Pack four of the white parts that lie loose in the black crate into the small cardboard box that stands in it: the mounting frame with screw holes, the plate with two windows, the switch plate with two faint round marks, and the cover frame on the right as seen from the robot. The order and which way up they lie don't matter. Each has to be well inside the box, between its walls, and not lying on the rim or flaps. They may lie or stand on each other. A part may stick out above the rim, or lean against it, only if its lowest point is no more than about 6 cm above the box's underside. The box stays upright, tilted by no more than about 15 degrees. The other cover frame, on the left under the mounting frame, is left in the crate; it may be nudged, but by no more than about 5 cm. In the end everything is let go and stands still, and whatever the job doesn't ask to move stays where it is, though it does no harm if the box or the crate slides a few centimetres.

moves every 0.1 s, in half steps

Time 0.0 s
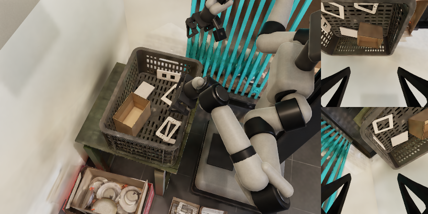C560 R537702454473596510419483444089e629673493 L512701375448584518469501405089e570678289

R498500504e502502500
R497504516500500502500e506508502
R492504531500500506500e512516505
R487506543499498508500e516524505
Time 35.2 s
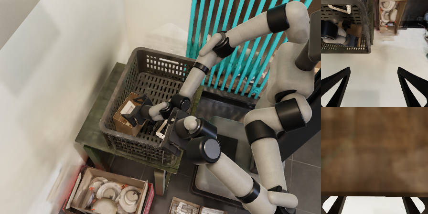C560 R465756398423545545449499414087e562699436 L503696338448583518469501405089e579692285

R537480483482516495500
R547476485471528492500
R545476489459538489500
R545482493453544487500
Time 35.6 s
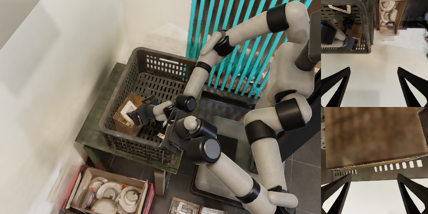C560 R473751394433557548435487426088e562699438 L503696338448583518469501405089e579692285

R546492495451544484500
R548498495451544482500e500498504
R548500497453544483500e496484506
R544494499455544487500
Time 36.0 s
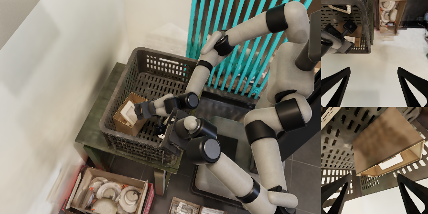C560 R485751394459582541411474463088e562699440 L503696338448583518469501405089e579692285

R542494499453544487500
R542498503455544487500
R542506507455544487500
R542512505453544487500
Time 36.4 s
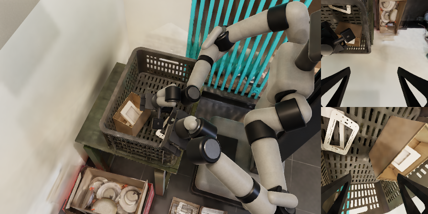C560 R493751394476595521403475503088e563698443 L503696338448583518469501405089e579692285

R542522505451544484500
R544532505451544482500e520536532
R542536503451544482500e526544530
R534532506453544487500
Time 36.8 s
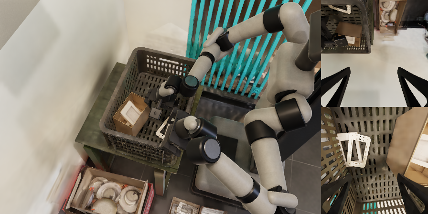C560 R500756395488599496407490535088e566705449 L503696338448583518469501405089e579692285

R534546504459538487500
R538560505467530488500
R528544500481516491500
R512524501492506495500e514514507
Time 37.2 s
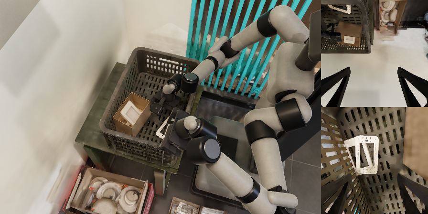C560 R507767396493597475417508555088e575720451 L503696338448583518469501405089e579692285

Re500496506
R494494502
R494492504
R494492502
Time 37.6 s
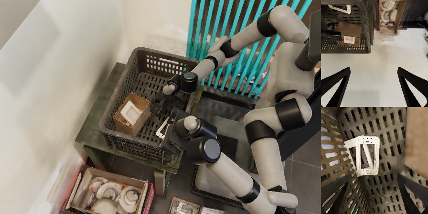C560 R507768396493596474417508555088e575720451 L503696338448583518469501405089e579692285

R496494502
R498496500
hold
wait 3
R502530498494500504460
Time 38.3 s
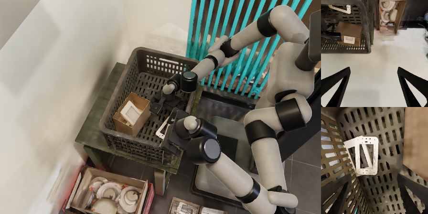C560 R506767396491596474417508555080e576721451 L503696338448583518469501405089e579692285

R504560496489500507460
R514580497490500503460
R516576497490500501481
R504556498494500502500
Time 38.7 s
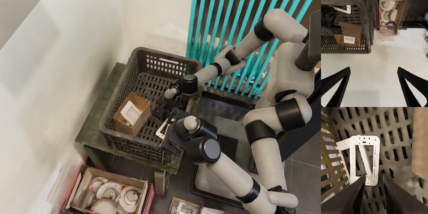C560 R507779395488593466416509554032e584731449 L503696338448583518469501405089e579692285

R502548500
R502538498
R500526498
R498512496
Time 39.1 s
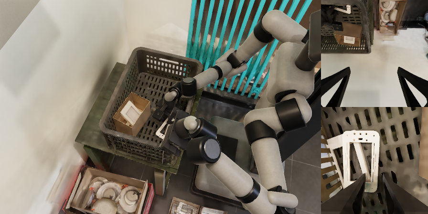C560 R507785395489593466416509554032e587734447 L503696338448583518469501405089e579692285

R500508498
R500504500
R498504500
R500504498
R500504500
